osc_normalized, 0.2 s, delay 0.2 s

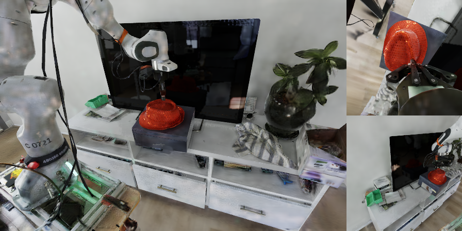R 544 -130 249, -3 0 -100, 81 59 -2, 3. Camera -167 -636 695, 71 45 -54, 50 -86 -6

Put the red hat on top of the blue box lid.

[0.003, 0.000, -0.004, -0.002, -0.003, 0.004, 1.00]
